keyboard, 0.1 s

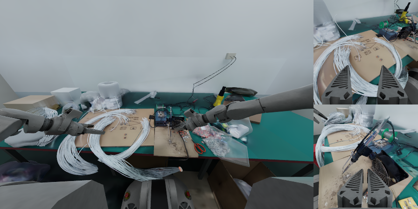R 165 501 541, -58 70 41, 54 -5 84, 16. L -403 442 455, 35 71 62, 88 0 -48, 119. Base. Camera 586, 1 47 88, 100 -1 0

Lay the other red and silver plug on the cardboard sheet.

R> d1 f8 w6 q1 x1
